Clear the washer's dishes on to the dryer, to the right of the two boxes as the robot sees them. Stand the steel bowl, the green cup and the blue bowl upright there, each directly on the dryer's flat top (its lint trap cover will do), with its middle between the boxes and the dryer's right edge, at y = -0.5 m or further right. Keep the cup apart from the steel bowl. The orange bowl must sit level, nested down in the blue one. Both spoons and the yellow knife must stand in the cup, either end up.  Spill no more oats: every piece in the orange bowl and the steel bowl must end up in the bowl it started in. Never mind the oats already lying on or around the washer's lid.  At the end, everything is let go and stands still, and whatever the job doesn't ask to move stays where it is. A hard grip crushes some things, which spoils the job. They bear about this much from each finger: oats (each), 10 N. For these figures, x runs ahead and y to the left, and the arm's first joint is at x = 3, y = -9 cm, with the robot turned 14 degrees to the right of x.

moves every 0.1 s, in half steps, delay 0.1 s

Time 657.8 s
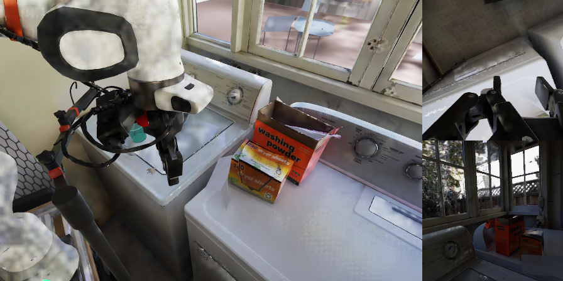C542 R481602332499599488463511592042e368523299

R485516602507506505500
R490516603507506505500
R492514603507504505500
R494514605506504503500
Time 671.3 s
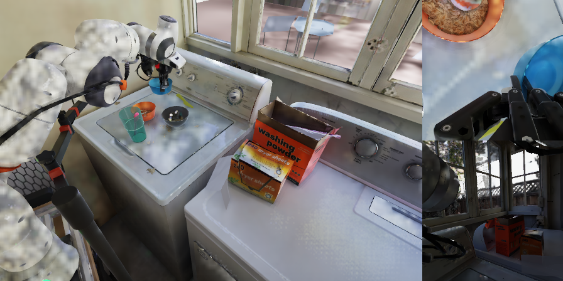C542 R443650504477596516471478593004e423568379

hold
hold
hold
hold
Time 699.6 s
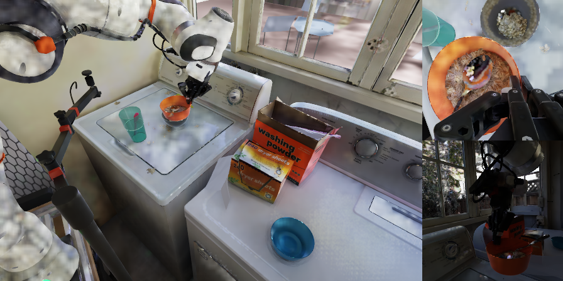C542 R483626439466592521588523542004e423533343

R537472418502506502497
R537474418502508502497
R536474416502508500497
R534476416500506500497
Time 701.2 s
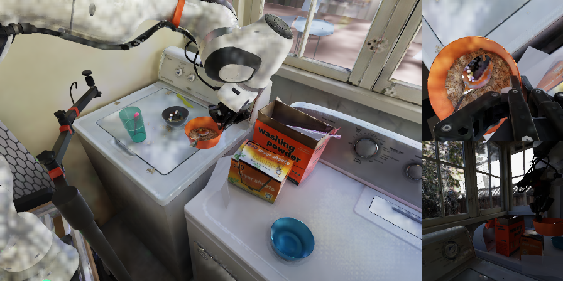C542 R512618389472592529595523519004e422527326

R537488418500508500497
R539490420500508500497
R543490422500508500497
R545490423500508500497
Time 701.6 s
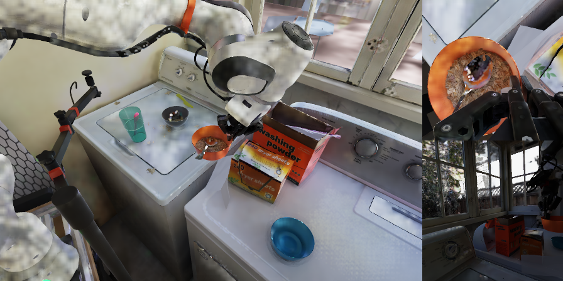C542 R518618375474592531597523513004e423526323

R549492427500508500497
R554494431500508500497
R560498432500510502497
R564504432500510502497
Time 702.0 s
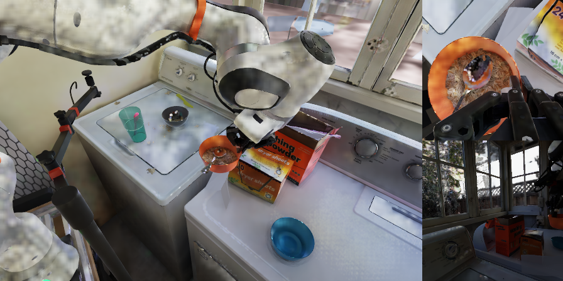C542 R525617361478592533597522505004e425527321

R570508433500510502497
R572512433500510502497
R574514435498510502497
R574516437498510502497
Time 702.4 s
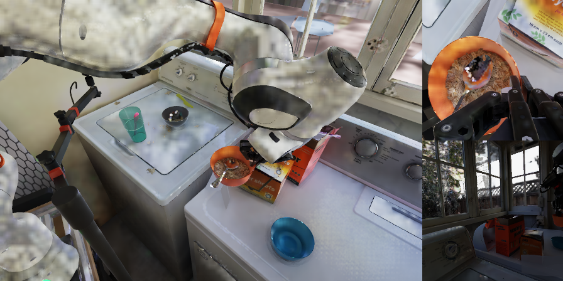C542 R533619350480591536597522496004e429529319

R577520439498510502497
R579522440498512502497
R581526442498512502497
R581528442498512502497
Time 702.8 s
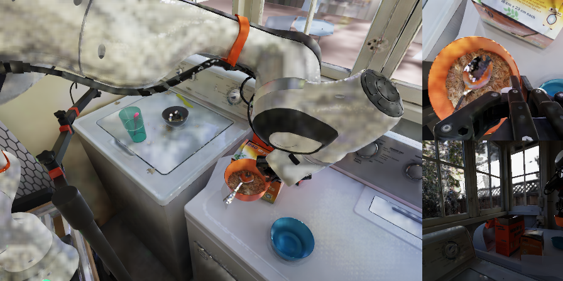C542 R541621341483591537597522488004e435533319

R583532446498514502497
R583536448498514502497
R586538452498516502497
R586540454498516502497
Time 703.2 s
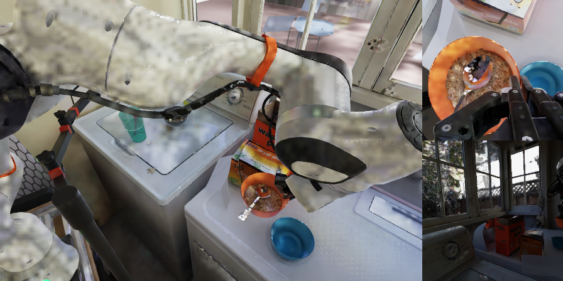C542 R552627330488591539595522479004e444539317

R587546460498518504497
R587548464498518504497
R568538478498514504497
R563536482496512502497
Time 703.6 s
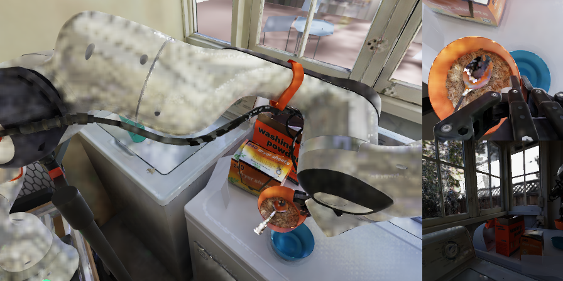C542 R562633323491591540593522470004e451546315

R557532487496510502497
R553528489498510502497
R547524490498508502497
R537526492498506502497
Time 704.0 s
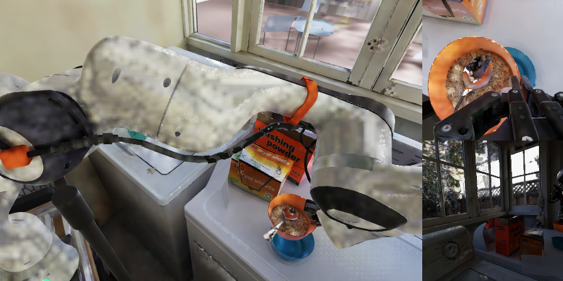C542 R568637320493591540591522465004e456552314

R530526497
R522526502
R520524504
R519522506
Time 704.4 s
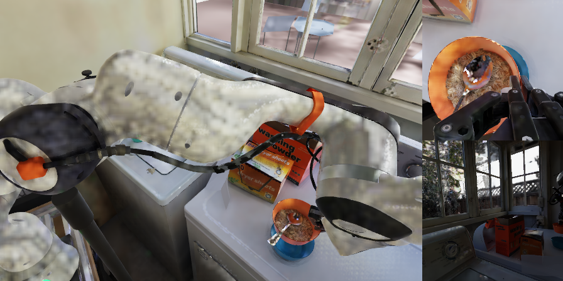C542 R570640319493591540590523463004e458555313

R520522504
R520522504498502500497
R520518504
R520514504
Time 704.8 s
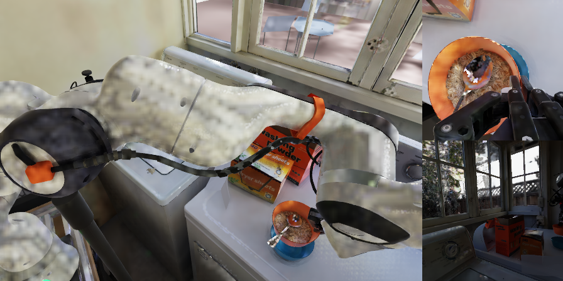C542 R570643319493591540590524463004e459556313

R518508504
R518506504
R518504504
R518504504
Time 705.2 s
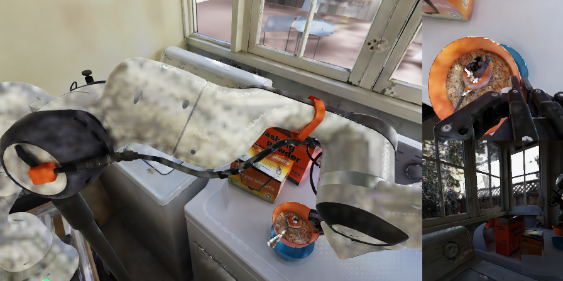C542 R570644319493591540590524463004e460557313

R514506505
R511506505
R506504501
hold
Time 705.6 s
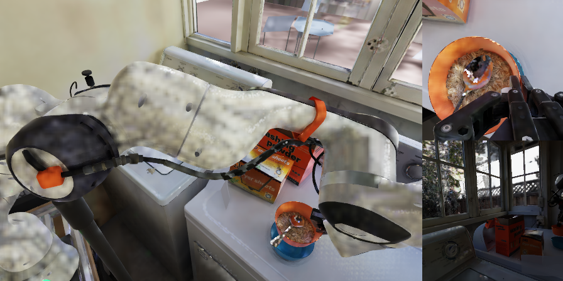C542 R572645320493591540590523462004e460559313

hold
R496498498
R496498500
R494498501
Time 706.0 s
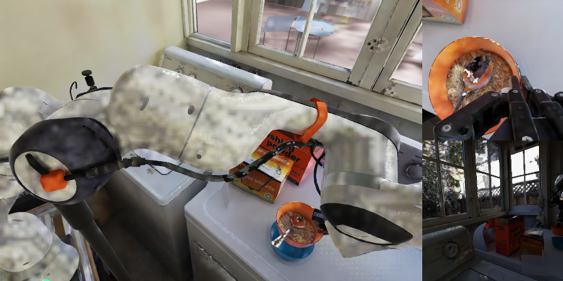C542 R573645320494592540590523462004e461559313

R494498501
R494498499
R494498499
R494498499
R494498499
R494498499
R494498499
R496498500
R496498500
R496498500
R496498502
R496498502
R496500502
R494500501
R496502500
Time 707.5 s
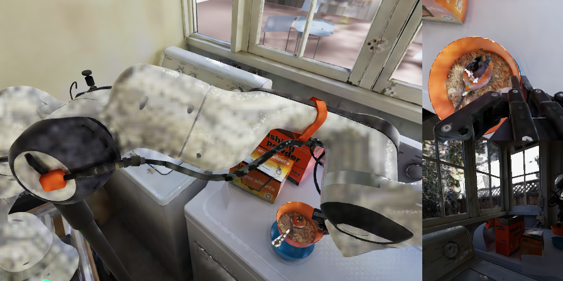C542 R573644320493592539590523462004e461559313

R496500500
hold
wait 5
R502524504
R505546508
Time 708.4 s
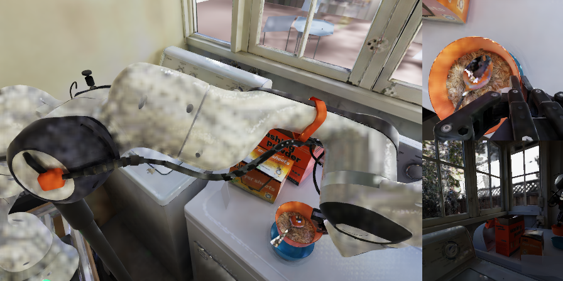C542 R572644320493592540590523462004e461559313

R507570507
R513590505
R514588501
R514580497
